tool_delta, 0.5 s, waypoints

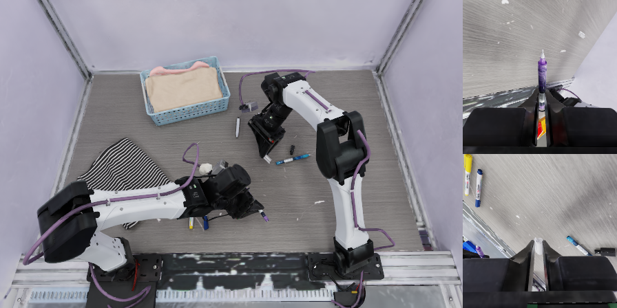R 83 867 494, -44 87 -22, 61 47 64, 14. L 54 833 304, 54 77 34, 65 -64 41, 8. Camera 949, -2 87 49, 100 2 0

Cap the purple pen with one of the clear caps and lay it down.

R528406521534498519486 L500500500500500500492
